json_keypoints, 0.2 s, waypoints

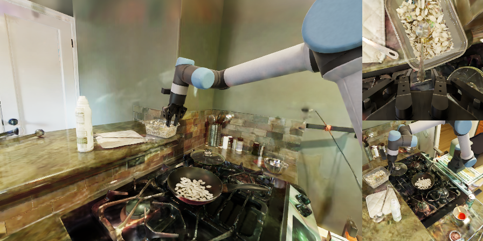R 728 -55 262, 24 -5 -97, -21 -98 0, 36. Camera 258 483 414, 60 -78 -19, -78 -62 7
{"arm": {"points": [700.0, -49.1, 378.4, 734.4, -27.8, 262.0, 722.6, -82.5, 261.9]}}

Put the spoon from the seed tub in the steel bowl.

{"arm": {"points": [700.0, -49.3, 376.4, 730.5, -45.3, 259.9, 726.4, -64.9, 259.9]}}
